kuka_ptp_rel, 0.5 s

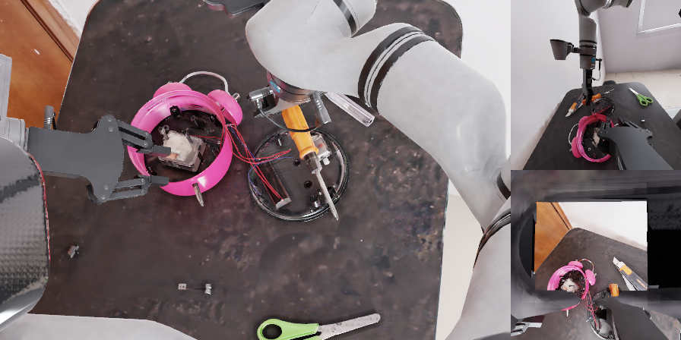R joints 48 113 -120 -63 -139 -61 201, 403 -41 61, 26 24 -93, 40 -91 -12, 20. L joints -18 -109 88 57 98 77 -69, 311 86 104, 11 -79 -61, -98 1 -20, 25. Camera 1 -200 847, 37 22 -90, 8 -98 -20

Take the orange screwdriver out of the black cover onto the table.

R: PTP_REL {A1 -11.41, A2 -2.54, A3 -3.53, A4 -15.02, A5 -11.12, A6 -6.20, A7 13.08}
R: GRIP(9.4)
L: GRIP(24.0)
